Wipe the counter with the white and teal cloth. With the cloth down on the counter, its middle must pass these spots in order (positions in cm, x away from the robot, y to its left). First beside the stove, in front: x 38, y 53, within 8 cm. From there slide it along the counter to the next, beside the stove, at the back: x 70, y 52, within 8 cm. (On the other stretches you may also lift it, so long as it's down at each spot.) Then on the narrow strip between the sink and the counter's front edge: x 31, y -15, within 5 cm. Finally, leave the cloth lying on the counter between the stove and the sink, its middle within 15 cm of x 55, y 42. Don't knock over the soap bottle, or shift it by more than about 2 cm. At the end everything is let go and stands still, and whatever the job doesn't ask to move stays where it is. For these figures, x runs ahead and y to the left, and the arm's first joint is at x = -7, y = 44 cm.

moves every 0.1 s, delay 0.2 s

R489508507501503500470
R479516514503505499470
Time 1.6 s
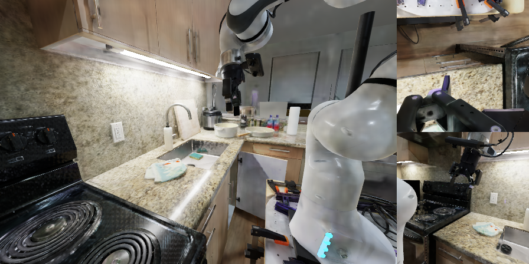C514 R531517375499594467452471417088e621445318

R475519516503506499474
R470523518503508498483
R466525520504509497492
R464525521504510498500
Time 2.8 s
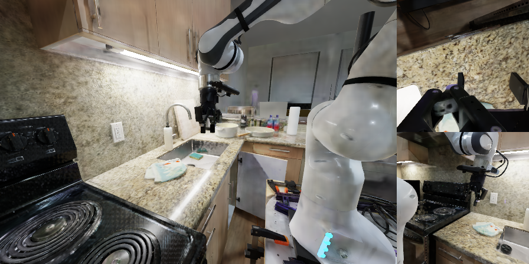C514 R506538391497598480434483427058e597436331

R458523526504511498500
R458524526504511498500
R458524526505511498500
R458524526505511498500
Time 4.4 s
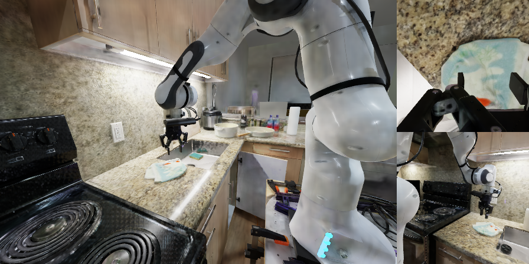C514 R466570417500600498411499454058e548447353

R473525518502503500500
R480515512
R482512510
R484509508
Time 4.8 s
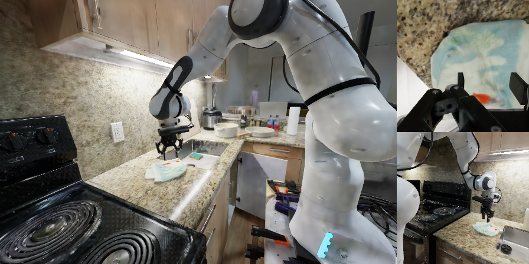C514 R460579422502600500411501455058e540453356

R486509507500502502500
R487509506500502502500
R488508506
R488508506
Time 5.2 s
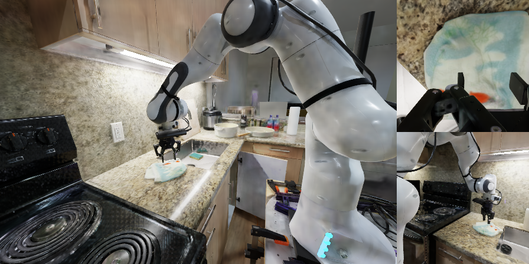C514 R458582423502600500410502456058e536456358

R489507506
R489507505
R490505505
R491502504
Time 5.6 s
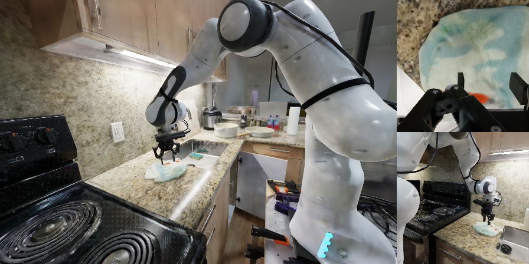C514 R457585424502600500410502456058e534458359

R492500504
R493499503
R494498503
R495498502
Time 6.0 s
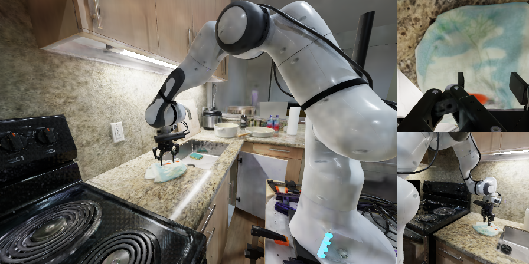C514 R456586424502600500410502456058e534459359

R497499501
hold
hold
hold
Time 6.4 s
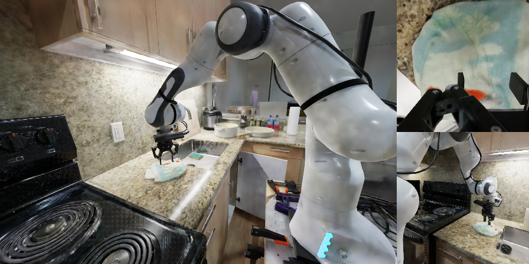C514 R455585425500600500410500457058e534459360

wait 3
R501502502
R501505503
R501507504
R500508505
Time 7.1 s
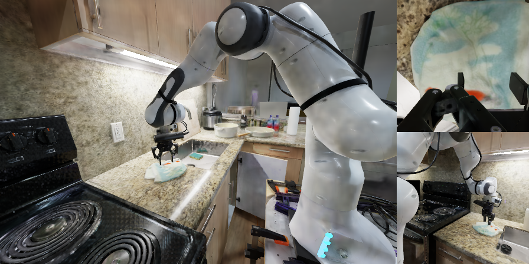C514 R454586425500600500410500457058e533459360

R500509505
R499508505
R499508504
R499509503
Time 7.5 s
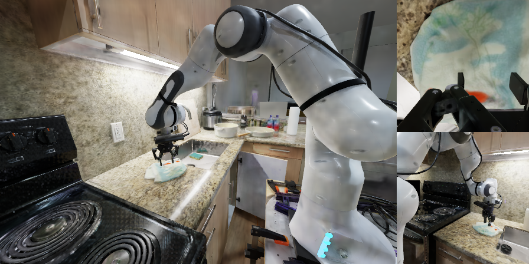C514 R455588426500600500409500458058e533461361

R499508502
R500509502
R500509501
R500509501
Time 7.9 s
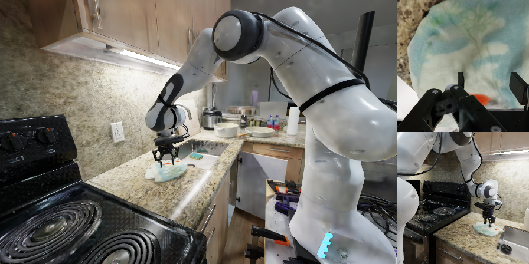C514 R455591427500600500409500458058e532462362

R499510501
R499512501
R500514501
R500516501
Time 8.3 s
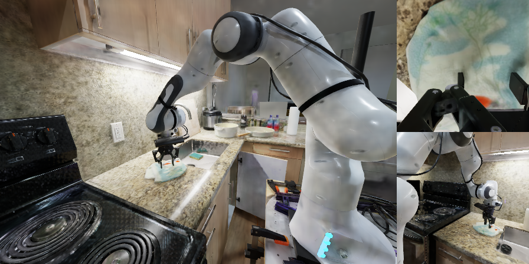C514 R455592427500600500409500458058e531462362

R500519500
R500500500500500500500
R500500500
hold
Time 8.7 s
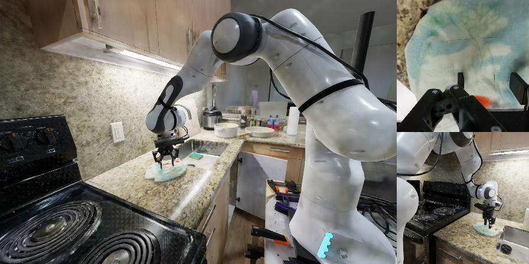C514 R454592427500600500409500458058e531463362

hold
R502501499
R502501499500500500460
R502504499500500500460
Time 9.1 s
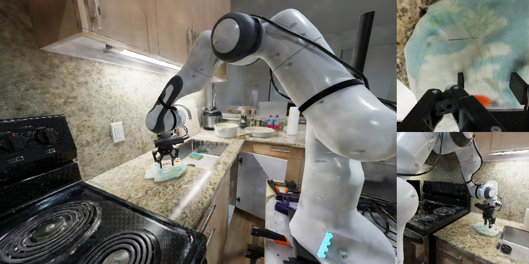C514 R454592427500600500409500458058e531463362

R502505499500500500460
R503507499500500499460
R504507499500499499463
R504508499500499499473
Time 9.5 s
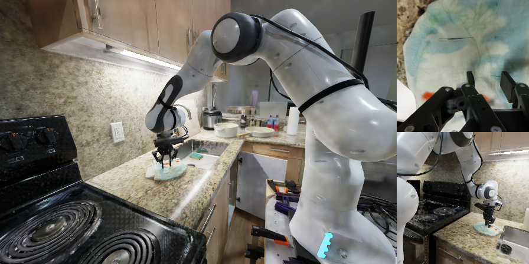C514 R454591427499600500409499459028e531463362

R504508498500499499481
R504508498500499499483
R504507498500499499484
R504509498500499499484
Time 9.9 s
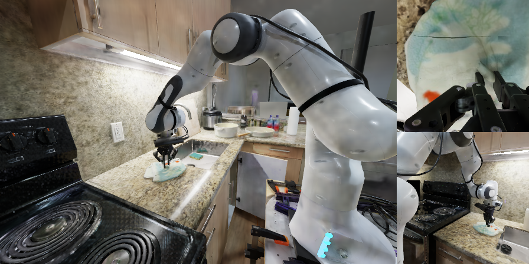C514 R454592427499600500409499459017e531462362

R500500500500500500490
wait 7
R507500486
R513501473
R516501467
R522501455
R528501447
R532500444
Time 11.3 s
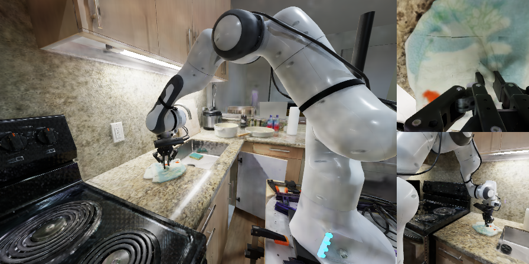C514 R454592423498600501409499459016e532460360

R536500442
R538499442
R538499444
R539498445
